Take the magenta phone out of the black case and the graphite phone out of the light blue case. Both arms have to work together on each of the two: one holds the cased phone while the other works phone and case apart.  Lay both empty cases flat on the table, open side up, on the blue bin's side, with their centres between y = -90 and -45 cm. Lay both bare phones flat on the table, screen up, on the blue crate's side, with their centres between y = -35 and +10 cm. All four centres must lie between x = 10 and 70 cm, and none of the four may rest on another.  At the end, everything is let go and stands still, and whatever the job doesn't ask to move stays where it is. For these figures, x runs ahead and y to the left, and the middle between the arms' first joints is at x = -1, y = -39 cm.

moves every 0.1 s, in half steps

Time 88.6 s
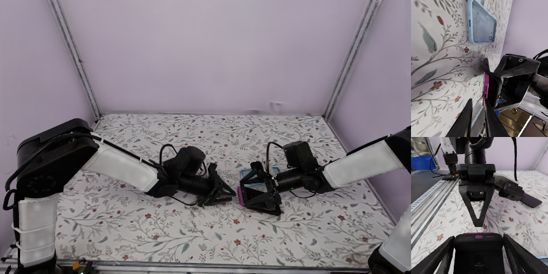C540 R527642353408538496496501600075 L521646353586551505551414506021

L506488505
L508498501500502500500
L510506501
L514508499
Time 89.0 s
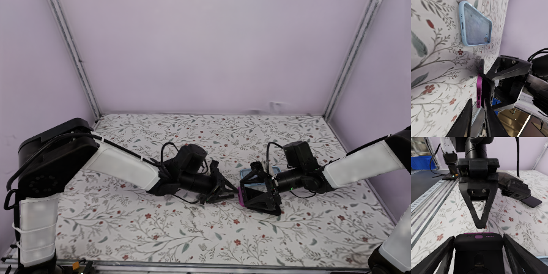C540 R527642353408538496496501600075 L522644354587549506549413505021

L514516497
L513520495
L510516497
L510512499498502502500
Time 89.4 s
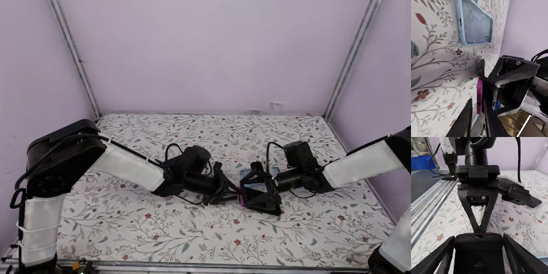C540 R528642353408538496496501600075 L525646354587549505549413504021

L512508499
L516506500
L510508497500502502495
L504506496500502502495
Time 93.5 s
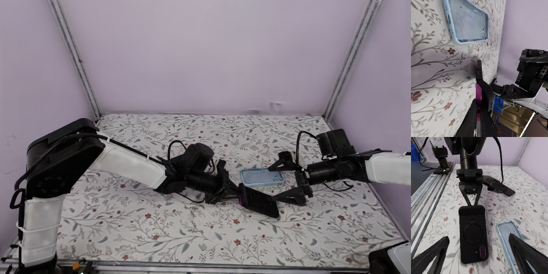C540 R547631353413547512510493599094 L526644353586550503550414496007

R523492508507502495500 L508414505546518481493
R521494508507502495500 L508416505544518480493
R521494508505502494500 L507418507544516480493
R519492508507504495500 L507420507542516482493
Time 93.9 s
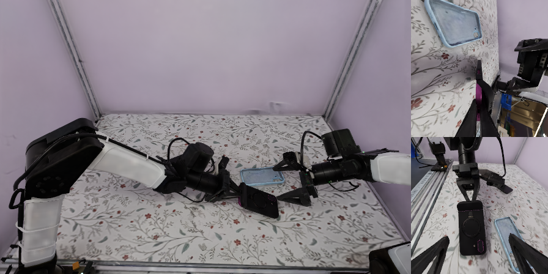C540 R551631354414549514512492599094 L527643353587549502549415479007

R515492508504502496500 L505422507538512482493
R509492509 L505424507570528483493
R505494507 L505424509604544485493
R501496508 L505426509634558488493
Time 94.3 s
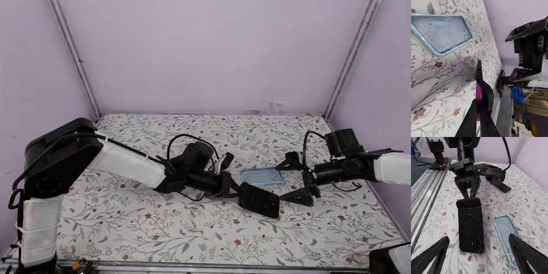C540 R552631353415550516512490599094 L527641352588548501542423451007

R501494508 L503432510652564490493
R501494510 L501438514660564490493
R501494510 L500442516664564493493
R499494510 L498448520668562493493
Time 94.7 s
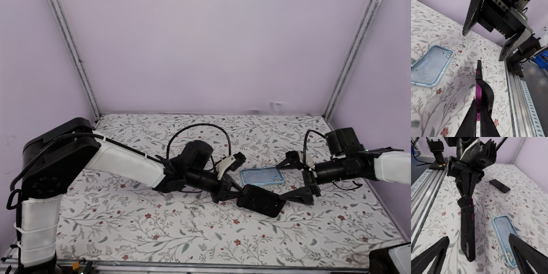C540 R552630354415550516512489599094 L528639350589545497511470405007

R500498504 L498452524670560493493
L497454528670558493493
L497456528670558493493
L497456528669558495493
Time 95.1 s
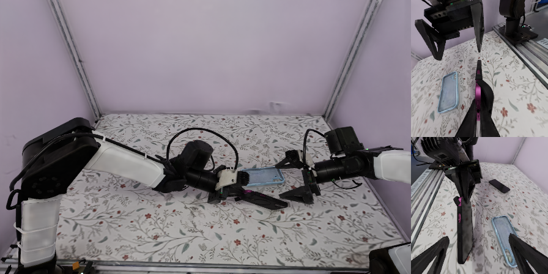C540 R552630355415550516512489599094 L528638350589545497478539411007

L497456528669558495493
L498452524668560493493
L500448522666562493493
L502444518624546491493
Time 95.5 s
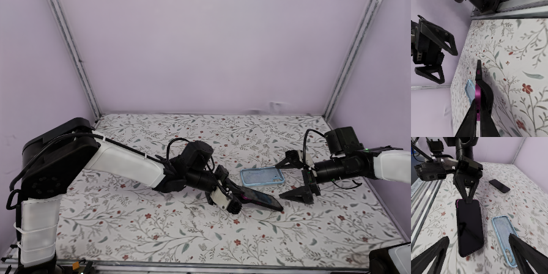C540 R552630355415550516512489599094 L528640351588548501455583467007

L502444516584530489493
L502442516548514487493
L505440515530504485493
L505440515520500484493
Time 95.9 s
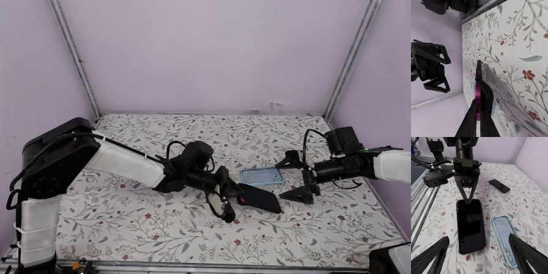C540 R552630355415550516512489599094 L527640351588548501452587492007

L505438515516498484493
L505440515512498483493
L505442513510498485493
L503454510505498486493
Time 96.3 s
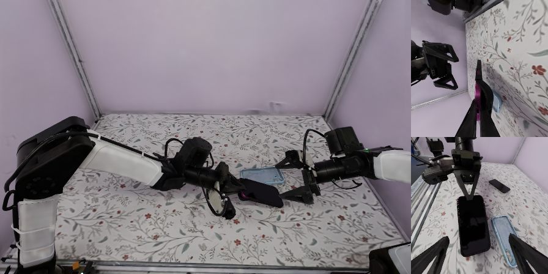C540 R552630355415550516512489599094 L528634353590544504456590496007

L501474506503498492493
hold
L498514498
L498518498496500504493
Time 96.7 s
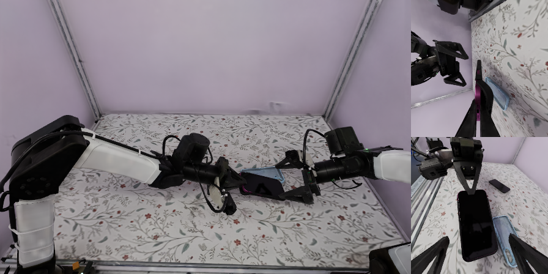C540 R552630355415550516512489599094 L528631354592540505460592499007

L498518498496500504493
L498516498
L498516498
L498514498
L498514498
L498512498
L500512498
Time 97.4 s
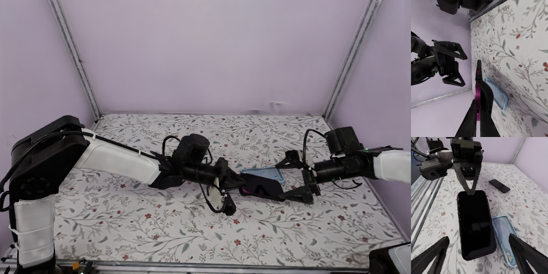C540 R552630355415550516512489599094 L528631353591541505460591497007

L500510498
L500508498
L500508500
L500508500
L500508498
L500504498
hold
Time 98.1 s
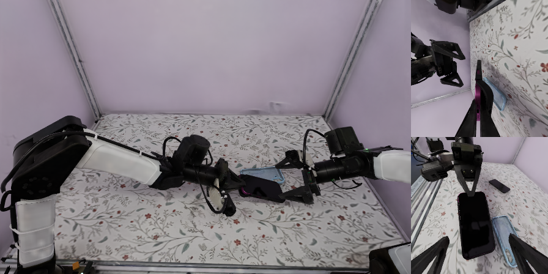C540 R552630355415550516512489599094 L528633353591541505459591497007

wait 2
R480514502494492497500
R460526502486484497500
R443536502482478496500
R434538495483476494500
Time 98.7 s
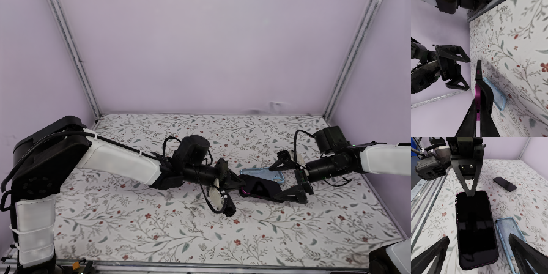C540 R548635356415553507506497600094 L528633353591541505459591497007

R443530492488478497500
R450522493492482497500
R468512497496488498500
R480504498500494500500
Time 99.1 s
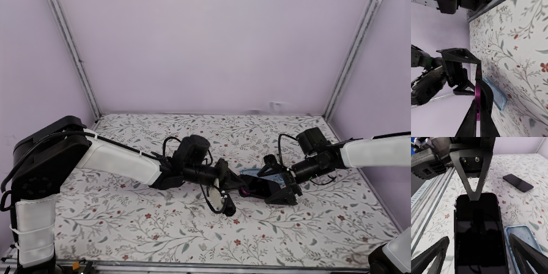C540 R542639355416554497498503600094 L528633353591541505459591497007

R488498499502496500495
R492498499502498500495
R492500497
R492498497
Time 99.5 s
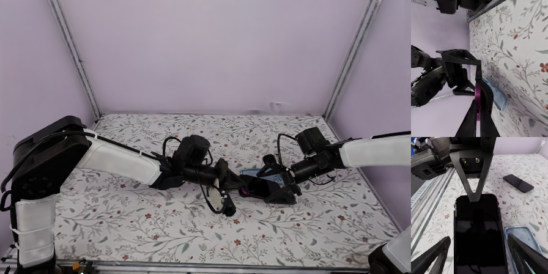C540 R541639355416554496497502600090 L528633353591542505459591497007

R492500499
R496500500
R498500502500500500494
R500500502500500500494
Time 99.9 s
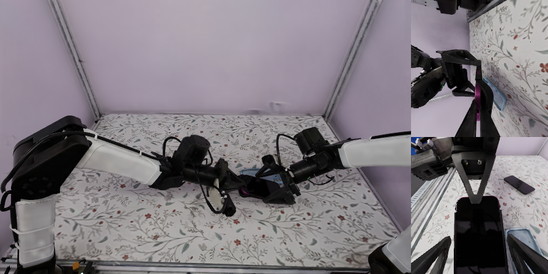C540 R540638354416554496496501600086 L528633353591541504459591497007

hold
hold
hold
hold
R500502500498500500460
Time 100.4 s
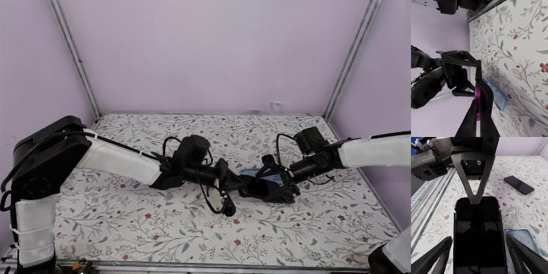C540 R540638355416554496496501600080 L528633353591541504459591497007

R500502500500500500460
R500500498500500500460
R500500498500500500460
R500500498500500500460
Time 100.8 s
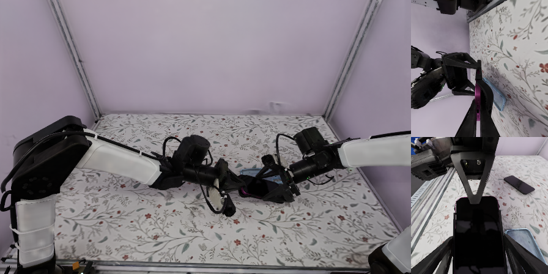C540 R540638355416554496496501600075 L528633353591542504459591497007

R498510500499500490490 L502494502
R494522499500500482490 L504490500
R492532499501500472490 L506488501
R490540497501500466490 L508482501500500500493
R492542499502500464490 L512476501
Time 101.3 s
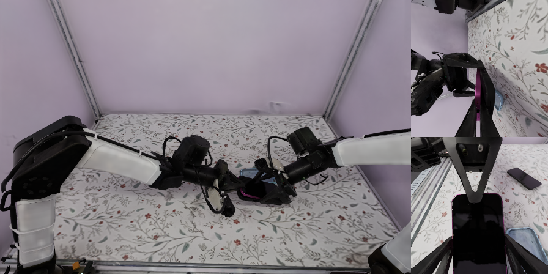C540 R538642354423563495495501600076 L527634353590543504457590495007

R494538499501502466490 L514468501
R500526502500502476490 L486464503
R502516500500502484490 L456458501
R504506500499502492490 L456456499505500494493
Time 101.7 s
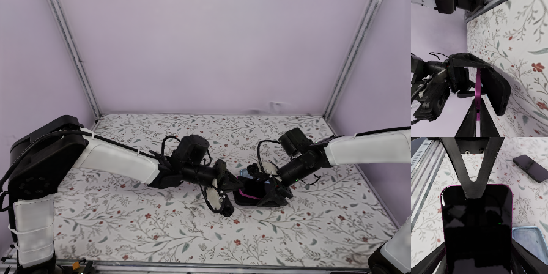C540 R537646354430571495495501600076 L526634353589544504456590495007

R508508501499502492490 L432462499504498496493
R510510497499502490490 L425474502504494496493
R513512495499502490490 L408494499504492500493
R511512493499502490490 L424498500504492498493
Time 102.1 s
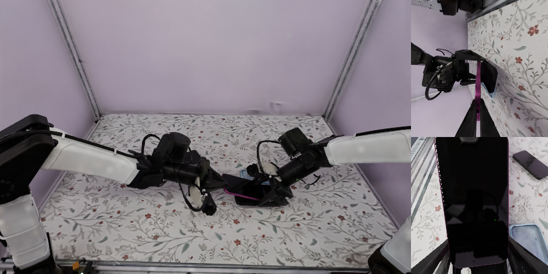C540 R538647355432573497496501600076 L515630352590544506456590493007

R507518491499500490490 L429494505504492496493
R505524488497500490490 L427494509507490495493
R503530486497500488490 L413500509506488497493
R505528488497502490490 L427500511506488497493
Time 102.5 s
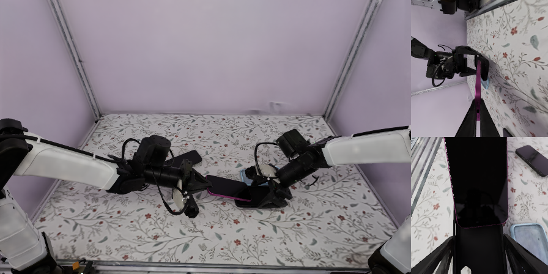C540 R538649354434575497495500600076 L503631352590543510457590492007

R505532490497502490490 L429506511504488498493
R505536490499502490490 L429512509504490498493
R503544490497502490490 L415518505504490498493
R503540488497502490490 L429512505504492498493
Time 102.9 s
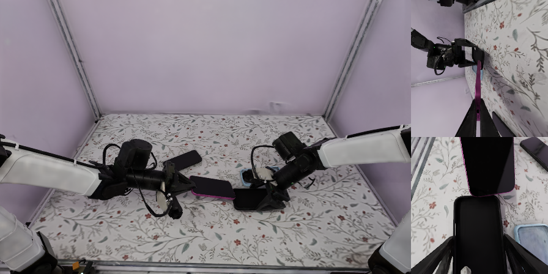C540 R538652354437578497495500600076 L491633353589543516458590489007

R507538489497502490490 L431518503506492499493
R509536489499504490490 L434522501506494499493
R509538487499504490490 L422532500504492498493
R511534487497502490490 L436524499504494498493
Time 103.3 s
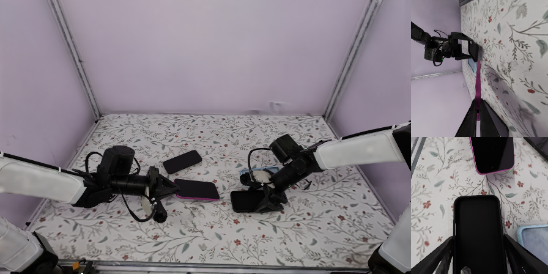C540 R537655354440580497495500600076 L478638354587544522458590485007

R511534487497502490490 L448524501504494496493
R511530487497502492490 L460522498506496497493
R511526489499502492490 L462526498506496497493
R509524489499502494490 L464526498504496498493
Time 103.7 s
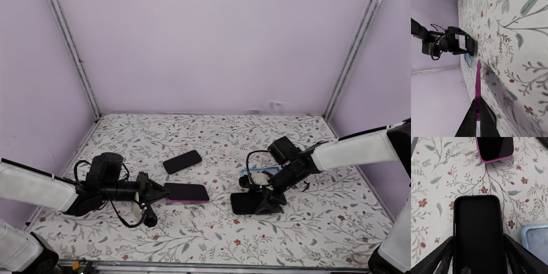C540 R537657354442581497496500600076 L471642354586544525459590484007

R511524487497502494490 L472520501504498496493
R512524485497502494490 L482514500
R512520485497502494490 L486518499502500498493
R512518485496502496490 L490524497502500500493
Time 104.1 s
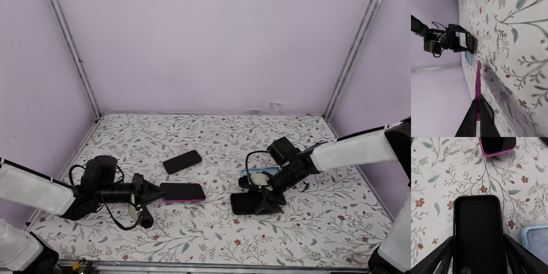C540 R537658355442582498496500600076 L468643354587541528462591486007

R512518485 L490528497500498502493
R512518485 L488532497
R511516487 L488530499500496502493
R507508493 L488528501
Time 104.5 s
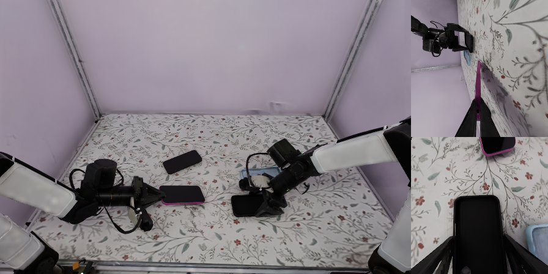C540 R538659354443582498497501600076 L467646353587541529462591486007

R505508492 L490522501
R505506492 L492516503
R505506492 L494512503
R505506492 L492514501
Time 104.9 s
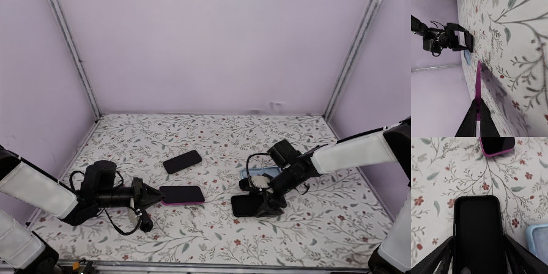C540 R538659354443582498497500600076 L467646354587540529463592487007

R505504492 L492516501498496504493
R505504492 L490518499497496506493
R505504492 L492516499498496504493
R505504492 L494512501
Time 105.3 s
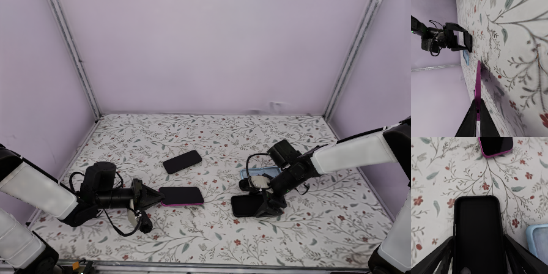C540 R538660354443582498497500600075 L467647353587540529462591486007

R505504492 L496508504
R505504492 L496508502
R505504494 L496508502
R505502494 L496508500
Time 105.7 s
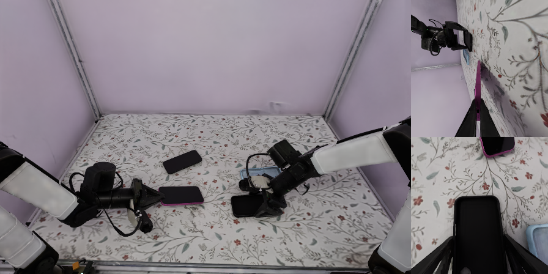C540 R538660354443582498497500600075 L467647354586540530462592486007

R505502494 L496508500
R504502496 L496506498
R504502496 L496506498
R504502496 L498506498
R504502496 L498506498
R504502496 L498506498
R504502496 L498506498
R502502496 L498506496
R502502496 L498506496
R502502496 L498506496
R502502496 L498506498
R502502496 L498506498
R502502496 L498506498
R502500498 L498508498496500502540
R500498500 L498510498496500502540
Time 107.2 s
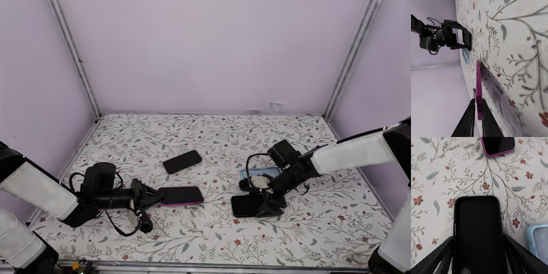C540 R538660353443582498497500600075 L466648354586541531462591486013

R500498500498500498520 L500508498498500502540
R500498500498500498520 L506496503504502496540
R500498500498500498519 L509486507507502495540
R491492513 L509484507509504493531
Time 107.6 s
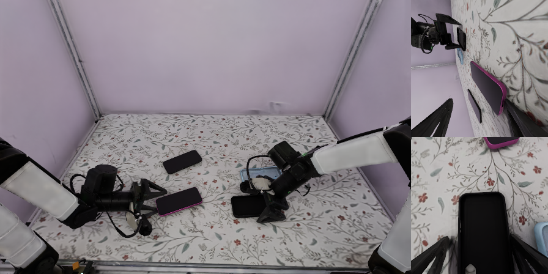C540 R539660351445583495497503600094 L465651353584545530459589482087

R490470515513500507500 L509486507509504493510
R490448517519500512500 L508492505507502495505
R494420516515500510500 L506498503
R494392523513498509500 L506500503
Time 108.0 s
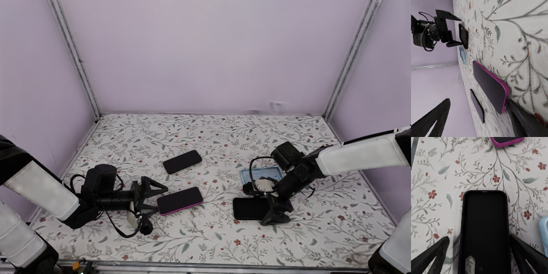C540 R542658348447584494497506600094 L466650354585543531461590484094

R486394537515498512500 L504500500
R489384545515498512500 L488500495
R501382546513498509500 L471500487
R502392542513496509500 L467500485
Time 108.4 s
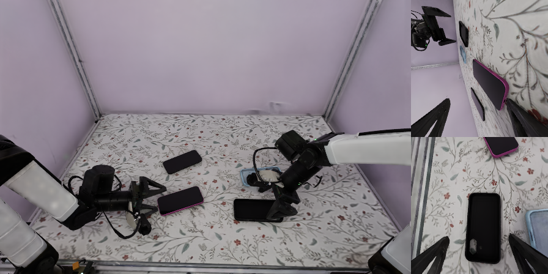C540 R544647348449585491499510600094 L464650354585542532461591485094

R492412541517496512500 L458482480492502499500
R482438534519494514500 L458464474486502499500
R478452534518494516500 L466438474482502498500
R474452542522494516500 L481428472482504496500
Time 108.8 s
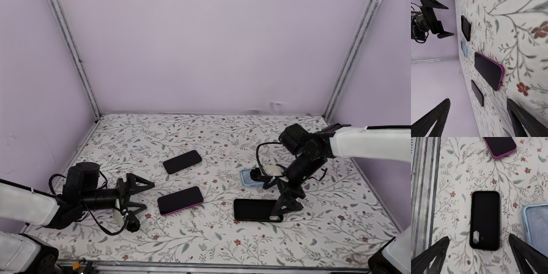C540 R546644347451586488499513599094 L456644353583542536462591481094

R471452547524494519500 L495438473480508498500
R469452549526494519500 L502448482480506498500
R471454547524496519500 L505452488482506498500
R474462538520496516500 L507454491486506497500
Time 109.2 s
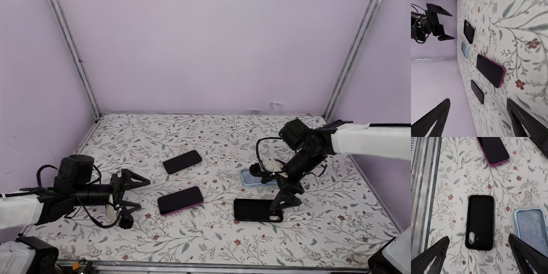C540 R545640350447585493497507600094 L454639350582547532460588474094

R481476524513498511500 L511450495491504493500
R489490513507498507500 L512446499495504491500
R495498506 L512446501497504490500
L514444505499504490500
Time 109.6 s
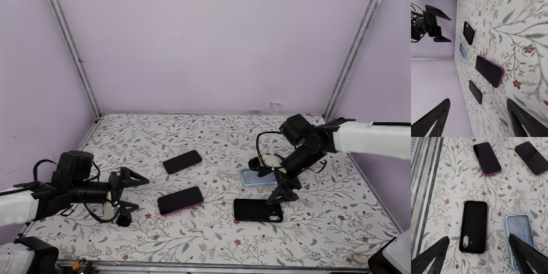C540 R542638353444583497495501600094 L454637349581550530459585469094

L516442506499504488500
R502504498 L516440506501502488500
R502504498 L516444506503504488500
R502504498 L515448508505504488500
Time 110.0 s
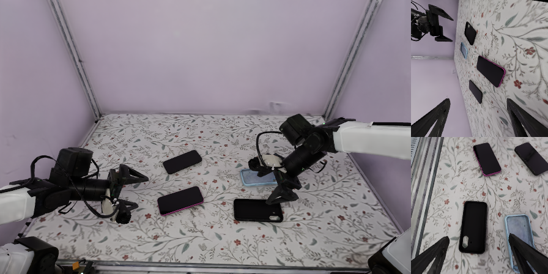C540 R542637353444582497495501600094 L454635349581551530459585466094

R502504498 L515456508505504488500
R502504498 L515458508505504488500
R502504498 L515456508507504489500
R502504498 L515456510507506489500
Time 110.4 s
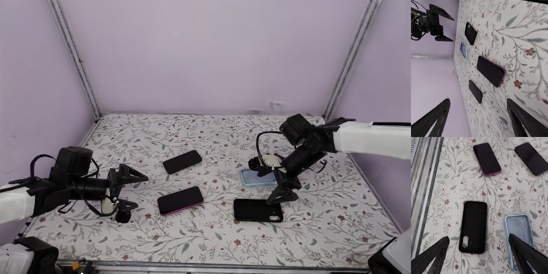C540 R542637353444582497495501600094 L454634349581551530459585465094

L515458508507506489500
R500504498 L512470503507506491500
R500504498 L506486501503502494500
L504494500
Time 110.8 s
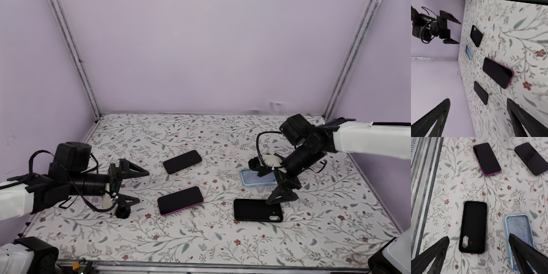C540 R542637353444582497495501600094 L456629350583547529462587468094

hold
hold
hold
hold
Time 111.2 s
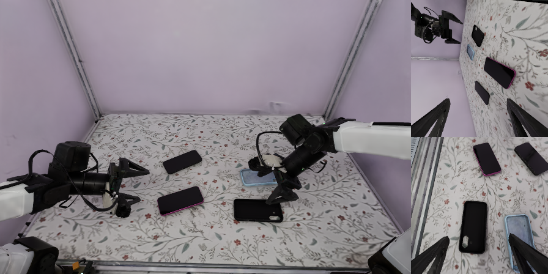C540 R542637353444582497495501600094 L456629350584546529463587468094

hold
L498504500
L498504500
L498504500
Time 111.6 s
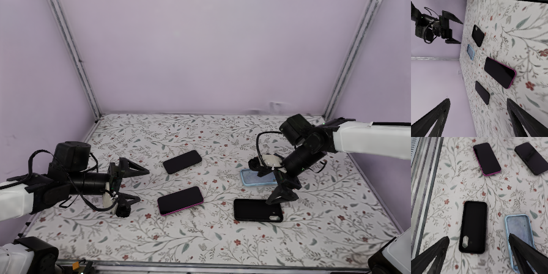C540 R542638353444583497495501600094 L456629350584546530463588469094

L500504498
L498504500
L498504500
L498504500
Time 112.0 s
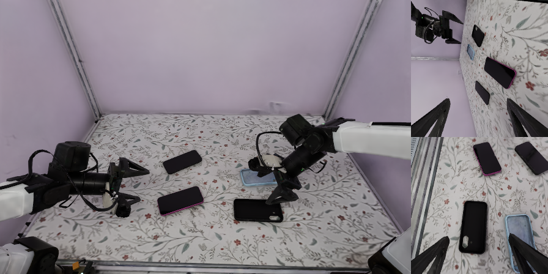C540 R542638353444583496495501600094 L456629350584546530463588469094

L500504498
L498504500
L498504500
L498504500
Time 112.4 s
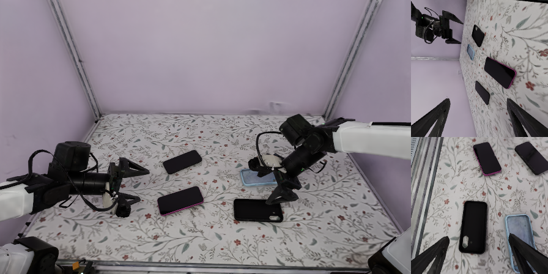C540 R542638353444583496495501600094 L456629350584546530463588469094

L500504498
L498504500
L498504500
L498504500
L500504498
L498504498
hold
L498504500
L500504498
done
